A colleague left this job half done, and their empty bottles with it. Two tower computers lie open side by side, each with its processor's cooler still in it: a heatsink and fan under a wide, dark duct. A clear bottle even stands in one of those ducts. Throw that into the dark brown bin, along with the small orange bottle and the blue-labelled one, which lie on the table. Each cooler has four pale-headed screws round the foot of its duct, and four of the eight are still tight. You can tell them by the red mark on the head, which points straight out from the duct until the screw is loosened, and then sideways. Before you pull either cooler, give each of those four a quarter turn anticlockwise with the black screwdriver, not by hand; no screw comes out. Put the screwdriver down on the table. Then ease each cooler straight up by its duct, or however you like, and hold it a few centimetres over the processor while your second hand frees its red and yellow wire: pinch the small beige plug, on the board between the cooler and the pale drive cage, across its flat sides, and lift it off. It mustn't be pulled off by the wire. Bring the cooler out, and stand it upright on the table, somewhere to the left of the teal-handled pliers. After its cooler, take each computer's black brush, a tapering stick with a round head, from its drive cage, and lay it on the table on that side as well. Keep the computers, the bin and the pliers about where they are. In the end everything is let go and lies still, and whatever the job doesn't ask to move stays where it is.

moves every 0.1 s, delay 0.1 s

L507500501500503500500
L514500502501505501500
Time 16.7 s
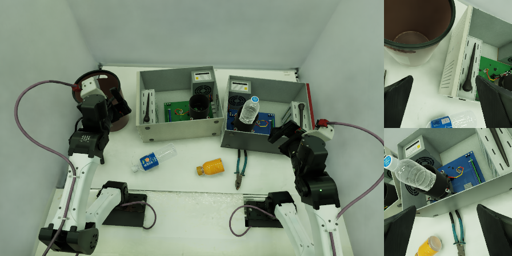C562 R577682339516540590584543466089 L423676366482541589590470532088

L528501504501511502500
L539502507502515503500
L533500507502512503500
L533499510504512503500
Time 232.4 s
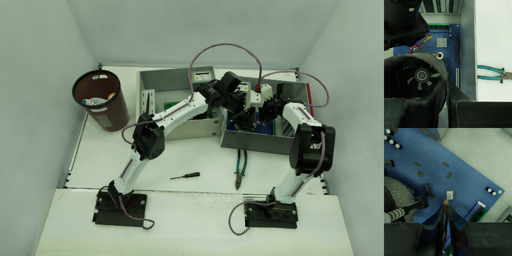C562 R578733388474583550589500547005 L555701368584554490489499401006

hold
R502503499
R501502499
R501502499
R501502499
R501502499
R501502499
R501502499
R501502499
R501502499
R501502499500500500514
R501502499500500500511
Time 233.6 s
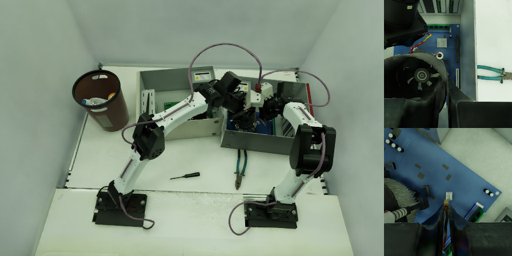C562 R578732389474582551588499547006 L555700368584553490489499401006

R503497500500500500510
R504492501
R508478502
R510464505
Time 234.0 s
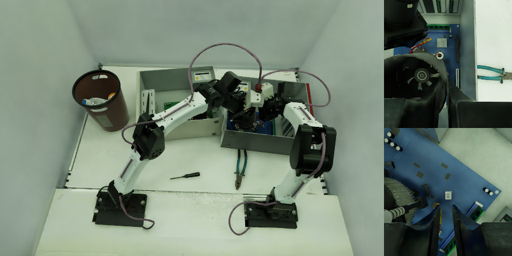C562 R579732388474583550589500546017 L555700368584553490489499401006

R513452508501500500500 L500495501499500499494
R514448507501500500500 L500489500499500498494
R510461500 L500489500
R515464494499503501500 L498477499498500494494
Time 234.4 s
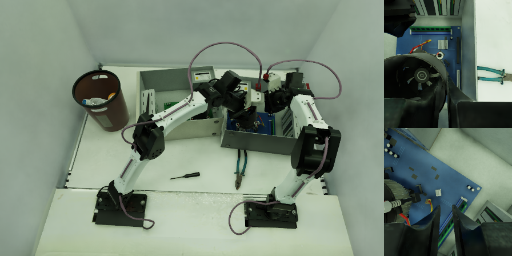C562 R584719392477582553590498543017 L556698368585552491489500401006

R521466491498508501500 L497465498497501491494
R527466489500513502517 L496453497496501489494
R530466490502517501517 L497441495497501486494
R526473489502516501513 L496439497499501486494
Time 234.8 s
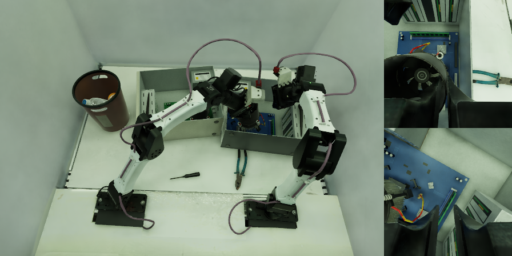C562 R591710391481582554594499535027 L556693367587548490490498401006

R525478489502518501500 L488440497499499490494
R526481490502519501500 L483443497500497494494
R526483491502518501500 L480453497499496497494
R526486490503518501500 L470463492498495503494
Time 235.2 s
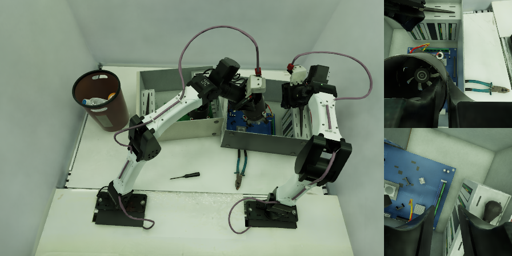C562 R599704388490580559598499519033 L556675366592539491490501400006

R525488489503518501500 L463472488497492507494
R525491488503518501500 L460478488497491510494
R525495489504518501500 L457481487497489511494
R525497491504518500500 L457482486498489510494
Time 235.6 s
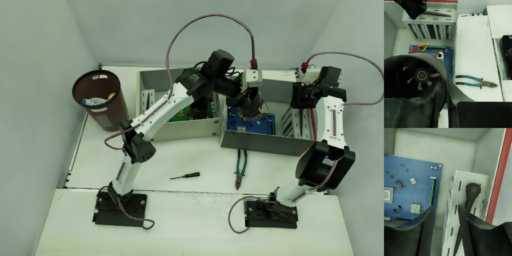C562 R606700384500579562600499502033 L548664361591541495494500400006

R524499493505517500500 L458485485498490510494
R520498496505514499500 L458488483497490510494
R516499498505512499500 L459492483497490510494
R514498500504509499500 L461496483496491510494
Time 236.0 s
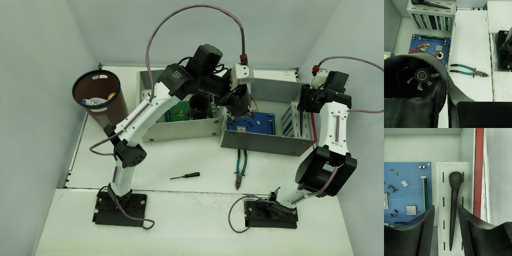C562 R612700380509577563599500487033 L536654356589546502502501400006

R510499502503506499500 L461498481496491509494
R507499503503504499500 L461501479496491509494
R505500504502503499500 L463505480496491510494
R503501504 L463514479495491511494
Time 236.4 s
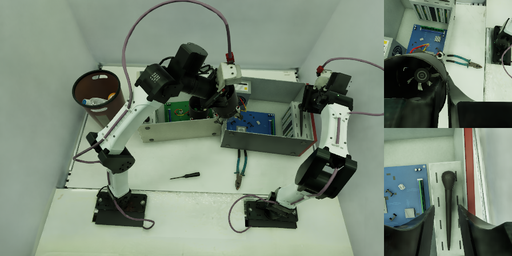C562 R614699379512576564598500481033 L523646348587548508509501400006

R503501504 L465524481494491512494
R503500504 L470532485493491513494
R502501503 L474544489493490514494
R501501502 L480552493494490515494
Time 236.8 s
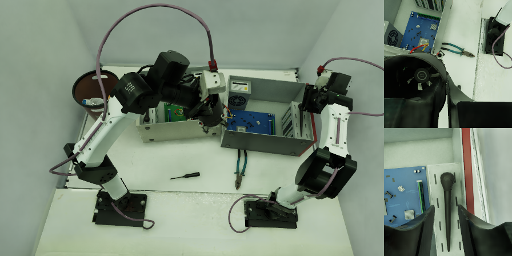C562 R615699380514575564598499480033 L511644339585551512514500401006

L485556497495491514494
L491557503496491513494
L496557509497491511494
L499559512498491511494
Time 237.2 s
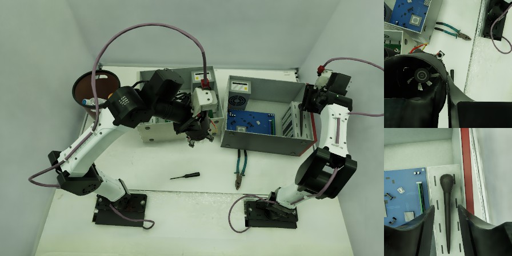C562 R615699380514575565598499480033 L504656333578561513519497402006

L499562513498491511494
L499563513499492512494
L498562513499492511494
L497562513499492511494
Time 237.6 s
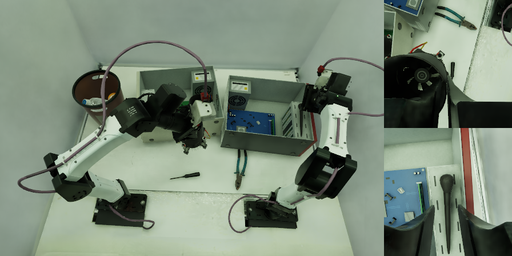C562 R615699381514575565598499480033 L501670333573567515524497403006

L497563513499493510494
L497558512499494509494
L497559511499495508494
L497557511500495507494
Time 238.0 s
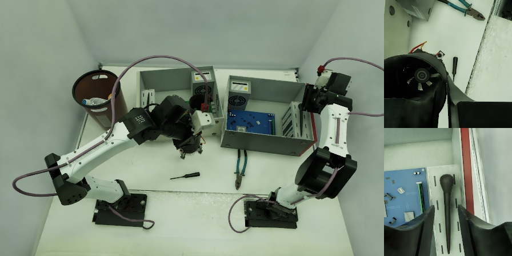C562 R615699381514575565598499480033 L500683333568571517527497404006

L497548511500495506494
L496544510500496505494
L496540511500496505494
L495541510500496505494
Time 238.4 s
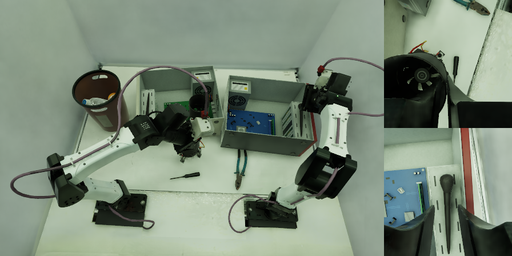C562 R615699381514575565598499480033 L500692333568571517527497404006

L493536509500496506494
L493535509499496507494
L492534509499496507494
L491534510499496507494
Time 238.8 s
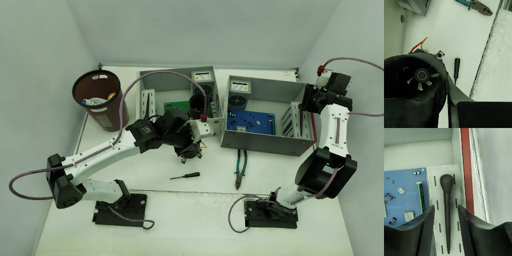C562 R615699381514575565598499480033 L500696334569570518527498404006

L490536509499496507494
L489535508499496508494
L490534507499497508494
L490533507499497508494
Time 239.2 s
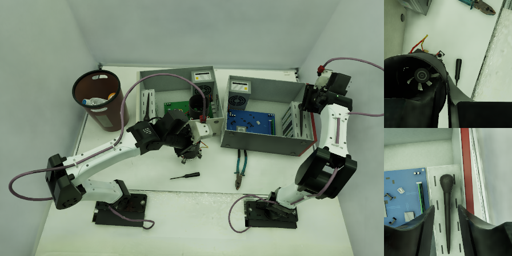C562 R615699381514575565598499480033 L500699334569570518528498404006

L490532507499497507494
L490530507499497508494
L490528507499497508494
L490526507499497508494
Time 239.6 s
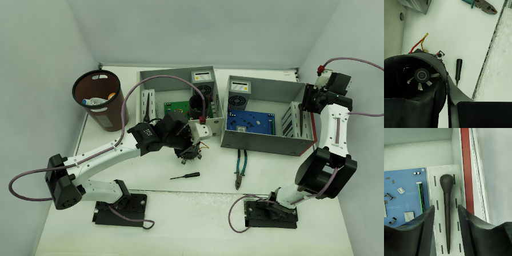C562 R615699381514575565598499480033 L500701334569570519528498404006

L490526507499497508494
L490526507498497508494
L491525505498498508494
L493520503498498507494
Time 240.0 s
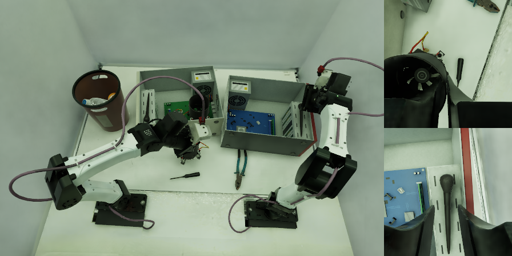C562 R615699381514575565598499480033 L499703335568571519529498404006

L496515502499499505494
L498510500499500503494
L499505499
hold
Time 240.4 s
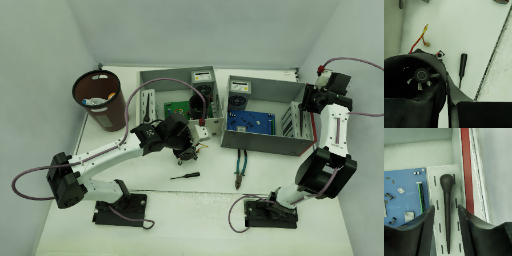C562 R615699380514575565598500480033 L498707336564574519530499405006

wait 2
L500502500
L500504500
L499509501
L498514501
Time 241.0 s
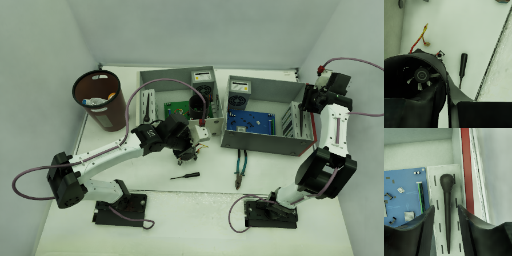C562 R615699380514575565598500480033 L497708336564574519530499405006

R500505500 L497515501
R500510500 L498514501
R501519499 L500508501
R502522502502499499500 L502504501
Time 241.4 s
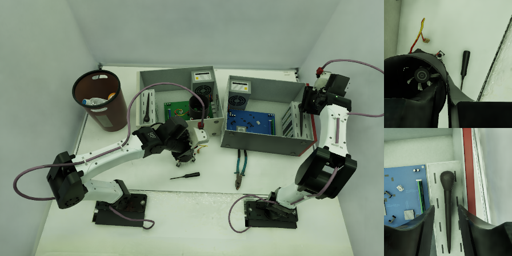C562 R614702379513577563598500480033 L496713336563575519530499405006

R503519505503499498500 L503500501
R504514508505499497500 L503499500
R506505510506499497500 L502499500500500499520
R505502510506499497500 L501499499499500499520
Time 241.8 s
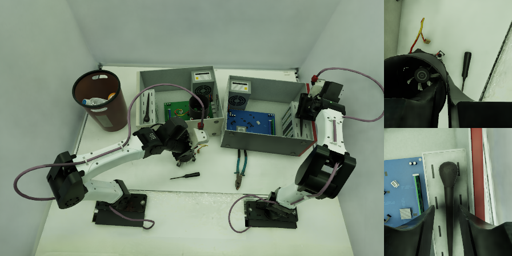C562 R613711377512579561598501480033 L496714337564575520530500405007

R505497510506499497500 L501500498499500500518
R504497508505499497500 L496504495497500502500
R504496507504499498484 L494500494496500503500
R504497507503499498484 L494495494496500503500
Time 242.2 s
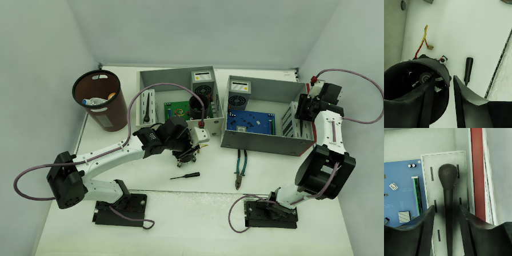C562 R614712378513577562598500480031 L498713338566572522530501405025

R504497507503499498470 L494483494496500503500
R504497506503499498481 L495470494497500502500
R503497506503499499488 L495463494497500502500
R502499504502499499489 L493463493496500503500
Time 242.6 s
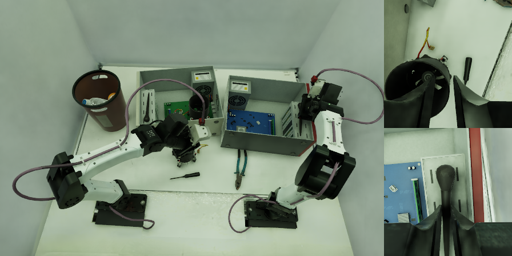C562 R614711379513576564598499480012 L499706338566571522530502405025

R501500502501500500489 L491473491495500504500
L490483490494500505500
R500495500 L489497489494500506500
R500488499 L490504490494500506500
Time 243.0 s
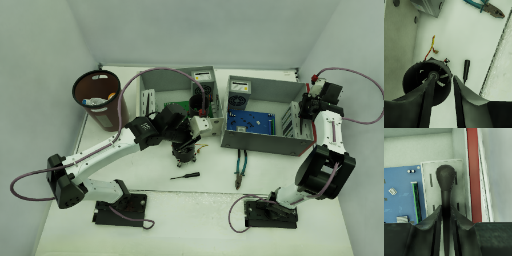C562 R615711380514575565598499480012 L499695339568570523530502405025

R499479499 L492507491494500505500
R499471499 L494506493495500504500
R499468500 L495504494496500503500
R498472499 L496504494496500503500
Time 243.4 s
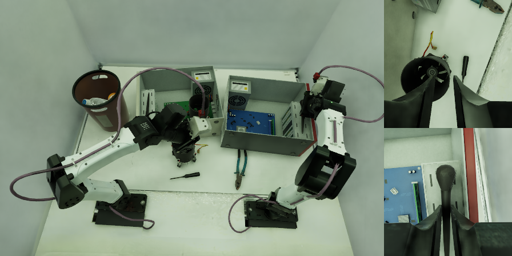C562 R615706380515574565598499480012 L498695338566572522530501405025

R497479496 L497503495496500503500
R497485496 L498502496497500502500
R497487497 L500502497
R497487497 L500501497
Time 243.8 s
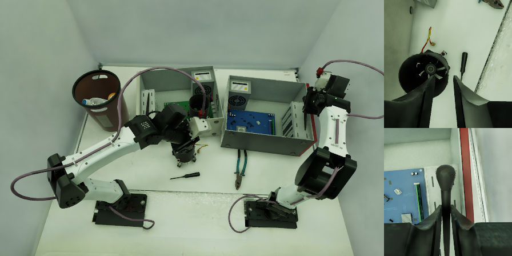C562 R615701380515574565598499480012 L497696337564574520530500405025

R498485498 L501501498
R498484499
R498484499
R498488499
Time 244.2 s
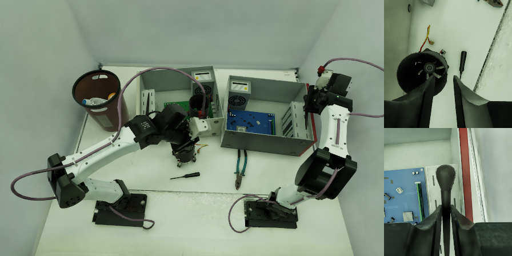C562 R615699380515574565598499480012 L496696337564575520530499405025

R498492499
R498495499
R498495499
R499494500
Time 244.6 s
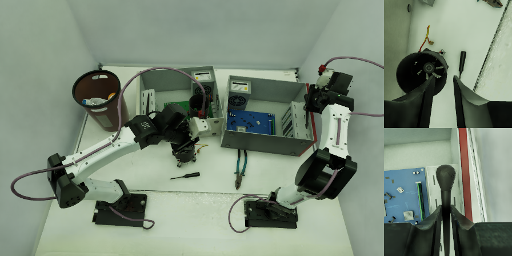C562 R615698380514574565598499480012 L496696337564575520530499405025

R499494500
R499495500
hold
R498501499
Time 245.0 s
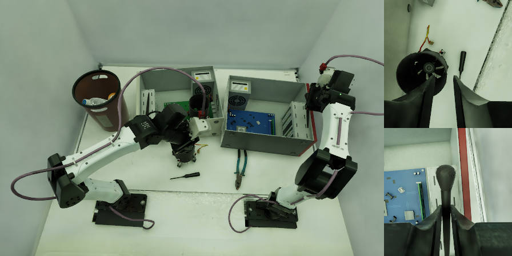C562 R615696380514574565598499480012 L496696337564575520530499405025

hold
hold
hold
hold
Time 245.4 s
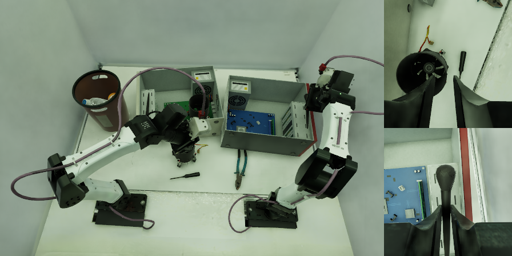C562 R615696380514575564598499480012 L496696337564575520530499405025

R492499499500499500490 L498500509500497500500
R484499497500498500490 L497499518500495500500
R471498492500497500490 L494499531499490501500
R459498487500496500490 L492496543499487501500
R451498482500495500490 L492492546500486501500
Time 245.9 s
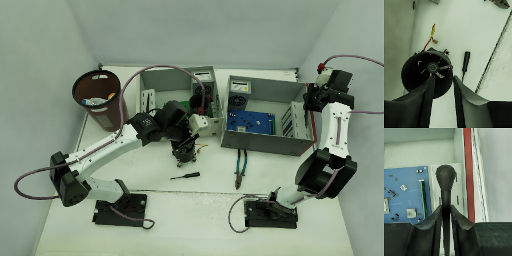C562 R612696380512575565598500482012 L495698342561576522536498407025

R451500479499496500490 L490492546500486501500
R455502479499498500490 L488494544500486501500
R456507478497499500490 L486496546499484502500
R467509481497500500490 L487497535499487502500
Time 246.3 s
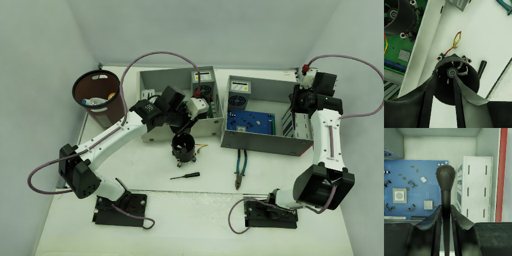C562 R596693376506574567600500491012 L494697356558576530548498412025

R467508480497500500490 L487498536500487502500
R466508479498500500490 L485499537500486503500
R459509477498499500490 L483499545500484503500
R468508479 L485499538500486503500
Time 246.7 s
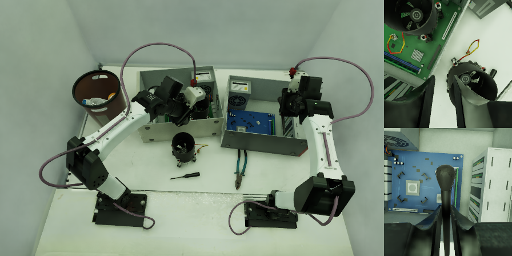C562 R585693372502574567600501496012 L491697368553577535558497419025

R470508479498500500490 L483503537499486503500
R470509479498501499490 L483504537499486503500
R463511476498499499490 L482505544500484503500
R470510479 L483504536500486503500
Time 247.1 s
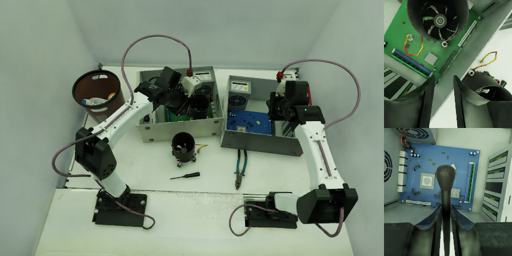C562 R573693368498574567600502501012 L489699379548578540568496427025

R473510479499501499490 L484507535500486503500
R473510479499501499490 L486507537500485503500
R466512476498499499490 L486508545501484503500
R474510480 L486508538501486503500
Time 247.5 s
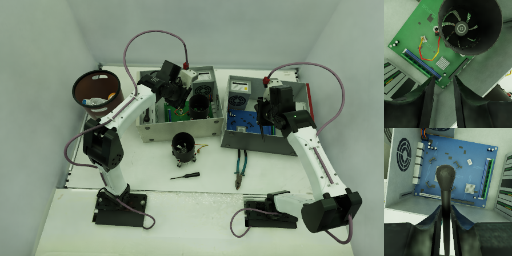C562 R561693363493574567600503507012 L486703390541580543576496435025

R476510480499501499490 L487513534501487503500
R476511479500502499490 L490514530501487502500
R468512475500500499490 L493516534502487502500
R477511479 L493512530503488501500
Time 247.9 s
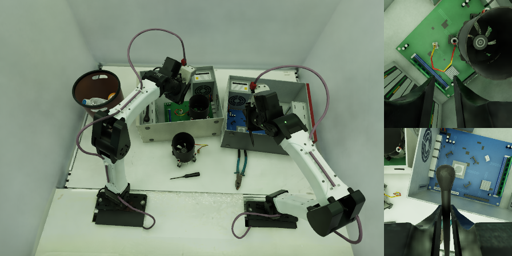C562 R549694357488574566599504513012 L484709399535582546582496443025

R479512481501501498490 L492513524503490502500
R479514481501502498490 L492513518503492501500
R470515477501500498490 L493515516503493501500
R477512483 L492516513502494502500
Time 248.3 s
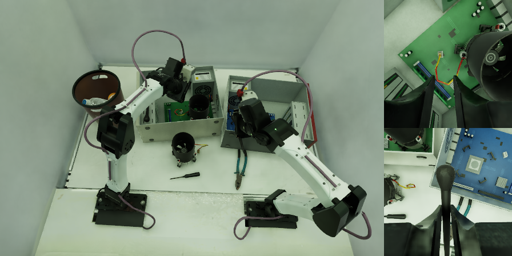C562 R539695351484574566598504519012 L485714404532581549586496449025

R481517485502502498490 L490522508501495503500
R482525486501503497490 L489525504500496503500
R475532482501501497490 L489526503500496503500
R476538484502501497490 L490526504500496503500
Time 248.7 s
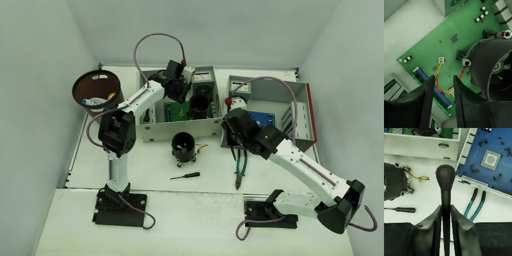C562 R530698345481574565597504524012 L485719406532581550587497450025

R482542487502502497490 L491525505501496502500
R488545490503503498490 L490526504500496503500
R493532496504504499490 L490520503500496503500
R495533497504504499490 L490519504501497503500
